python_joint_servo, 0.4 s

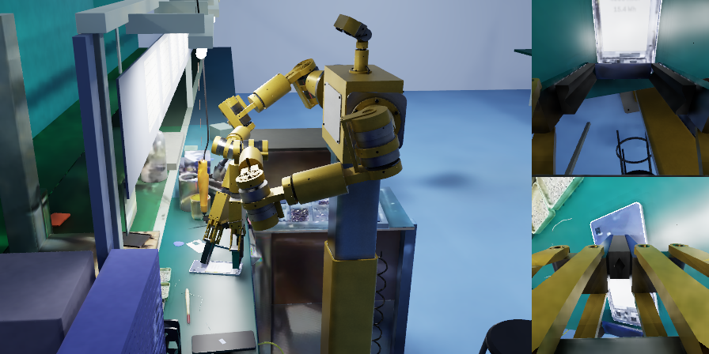R joints -31 92 18 -60 39 63 103, 455 69 28, 35 38 -86, -37 -79 -49, 0. L joints 18 87 -1 -82 -72 89 -82, 350 112 39, 1 0 -100, -23 -97 0, 63. Camera 428 1713 912, -10 -93 -34, -99 10 0
right.servo_j([-0.544, 1.613, 0.317, -1.043, 0.685, 1.100, 1.803])
right.gripper.move(0.000)
left.servo_j([0.309, 1.520, -0.011, -1.437, -1.256, 1.552, -1.427])
left.gripper.move(0.063)

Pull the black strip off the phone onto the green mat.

left.servo_j([0.345, 1.383, -0.017, -1.567, -1.222, 1.548, -1.417])
left.gripper.move(0.057)
